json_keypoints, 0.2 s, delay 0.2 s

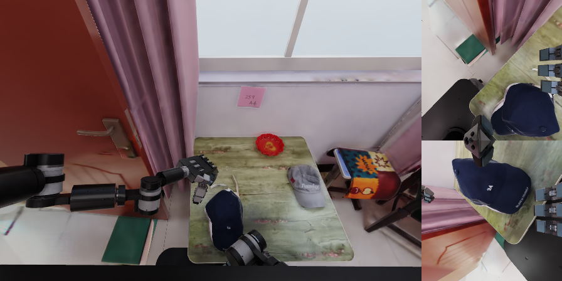R 268 -117 145, 86 44 -25, 48 -53 70, 109, tips -112 -42 143, -155 -167 133, -130 -189 133, -104 -208 126. L 452 62 277, -40 36 -84, 91 1 -42, 114, tips -111 41 144, -162 175 127, -136 196 130, -109 215 122. Base. Camera 43 -2 1088, 66 1 -75, 1 -100 0
{"right": {"points": [165.1, -170.3, 175.6, 237.1, -82.9, 99.8, 299.2, -151.0, 190.7], "thumb": [-111.5, -42.4, 143.4], "index": [-155.4, -167.0, 133.4], "middle": [-130.5, -188.7, 133.1], "ring": [-104.5, -208.2, 125.5]}, "left": {"points": [499.7, 18.3, 377.7, 512.6, 62.3, 248.1, 391.3, 61.3, 305.0], "thumb": [-110.9, 41.0, 144.3], "index": [-162.0, 175.2, 127.4], "middle": [-135.5, 196.3, 129.6], "ring": [-109.1, 215.3, 121.6]}, "base": [0.0, 0.0, 0.000]}

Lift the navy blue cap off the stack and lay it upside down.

{"right": {"points": [161.3, -167.0, 168.2, 236.0, -81.1, 95.4, 294.2, -147.2, 183.1], "thumb": [-111.5, -43.6, 143.0], "index": [-151.4, -162.6, 135.0], "middle": [-126.5, -183.9, 134.8], "ring": [-100.9, -203.6, 127.2]}, "left": {"points": [505.9, 20.6, 368.2, 519.1, 65.3, 239.0, 397.6, 63.5, 295.4], "index": [-162.6, 175.9, 127.1], "middle": [-135.3, 196.1, 129.8], "ring": [-108.7, 214.8, 121.9]}, "base": [-0.1, 0.0, 0.000]}
